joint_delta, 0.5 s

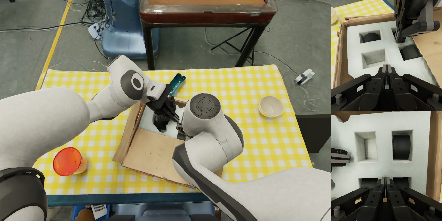R joints 59 -12 -44 -149 -19 143 3, 429 -132 183, 8 -3 -100, -31 -95 0, 1. L joints 9 27 -29 -112 -38 120 79, 499 -71 181, -35 -63 -70, -87 48 0, 1. Camera 228 -34 876, 40 0 -91, -1 -100 -1

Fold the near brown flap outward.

R484461528473469488538499 L489513504508512512491499
